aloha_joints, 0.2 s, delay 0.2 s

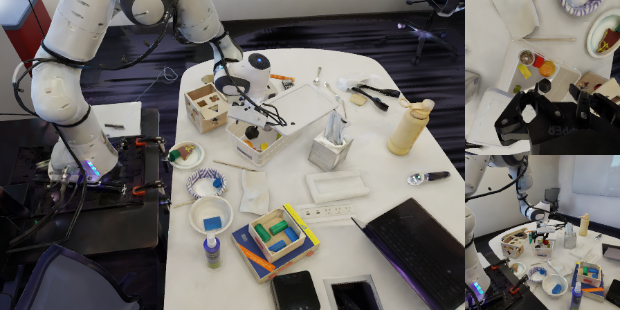R joints 11 38 3 -120 20 156 -69, 543 147 141, -5 15 -99, -89 45 11, 76. Camera 353 -753 1087, 9 62 -78, 99 -14 0
[0.191, 0.662, 0.044, -2.093, 0.352, 2.722, -1.209, 0.86]

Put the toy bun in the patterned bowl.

[0.162, 0.810, 0.075, -2.013, 0.358, 2.779, -1.259, 0.86]
